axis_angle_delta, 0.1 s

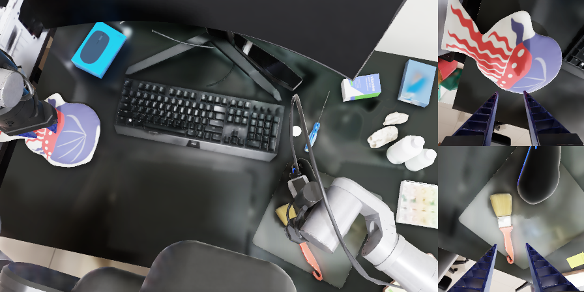R 260 -197 88, 2 1 -100, 58 -82 0, 49. L 315 464 128, 1 0 -100, 51 -86 1, 45. Camera 142 -13 1121, 24 6 -97, 26 -97 0

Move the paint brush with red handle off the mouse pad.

right position: -0.9 -0.1 0.1; rotation: 0.01 0.27 0.96 2.0; gripper: 5.0
left position: -0.1 -0.1 0.0; rotation: -0.45 0.65 -0.61 0.2; gripper: 4.5
